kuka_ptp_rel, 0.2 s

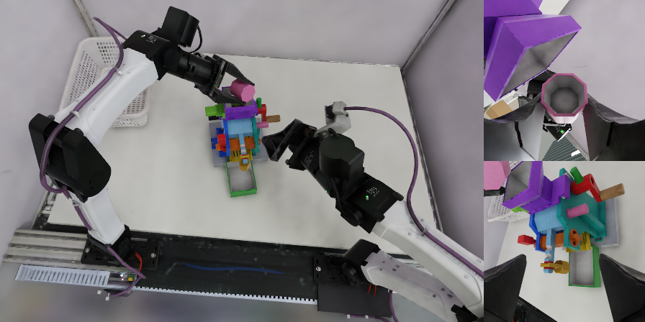R joints 45 50 39 -7 14 44, 248 -88 229, 83 47 -31, 21 -77 -60, 85. L joints -23 104 103 -53 43 -83, 342 8 291, 14 -81 -57, 66 -35 67, 40. Camera -122 -14 829, 46 2 -89, 7 -100 1

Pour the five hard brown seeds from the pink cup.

R: GRIP(85.4)
L: PTP_REL {A1 0.67, A2 0.46, A3 -0.64, A4 0.92, A5 2.77, A6 -1.64}
L: GRIP(0.0)
